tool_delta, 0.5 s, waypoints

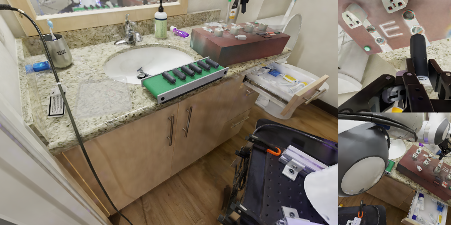R 345 141 882, 29 84 46, -96 25 14, 21. Camera 354, 3 70 71, 100 -4 0

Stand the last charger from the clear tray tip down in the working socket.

R488497550502485534479
